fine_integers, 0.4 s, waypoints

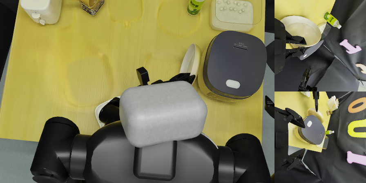R 261 -450 282, 74 30 -60, 38 -92 0, 92. L 309 -157 195, 53 -84 -9, -56 -43 71, 9. Camera 60 37 1268, 16 1 -99, 8 -100 0
26080,-44953,28205,-26145,-5219,-13109,9240,30855,-15718,19543,17567,-1911,9959,911

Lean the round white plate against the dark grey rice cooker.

26080,-44954,28205,-26146,-5219,-13109,9240,31004,-15852,19985,17454,-1907,10028,0
